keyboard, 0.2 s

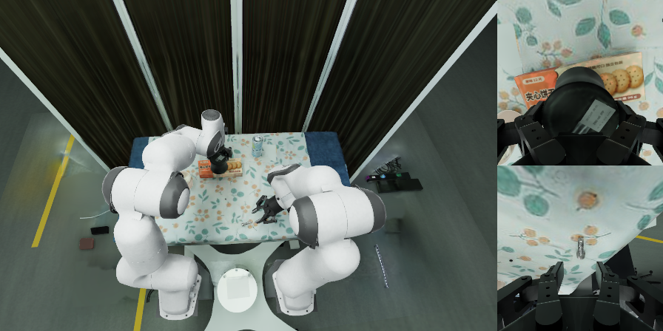R 62 1167 363, -67 70 -23, 33 0 -94, 40. L -129 1107 638, 0 100 -1, 99 0 -11, 80. Camera 1238, 2 88 48, 100 -2 0

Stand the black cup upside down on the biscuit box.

R> r1 s1 L> x40
